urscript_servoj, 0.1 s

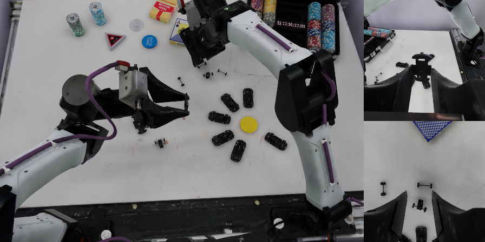R joints 26 136 118 -46 -5 -4, 479 -60 49, 35 28 -90, 52 -85 -6, 45. L joints -28 82 35 56 61 -8, 243 9 235, 2 -100 8, -100 -2 0, 28. Camera -24 28 803, 37 -2 -93, -7 -100 0
servoj([0.4452, 2.3824, 2.0643, -0.8056, -0.0947, -0.0735]) # right
rq_move(114) # right
servoj([-0.4843, 1.4384, 0.6194, 0.9860, 1.0599, -0.1481]) # left
rq_move(167) # left

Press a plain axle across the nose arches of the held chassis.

servoj([0.4560, 2.5034, 2.2403, -0.9630, 0.0014, -0.0143]) # right
rq_move(115) # right
rq_move(255) # left
